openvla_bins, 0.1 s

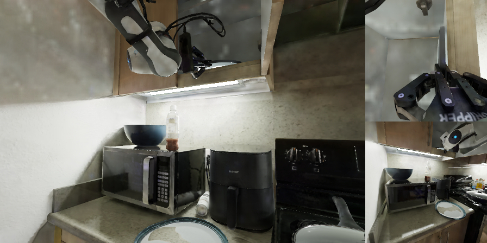R 112 -254 772, 86 -14 49, 12 99 8, 11. Camera 359, 1 -100 7

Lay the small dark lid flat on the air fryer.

122 124 112 131 128 126 0
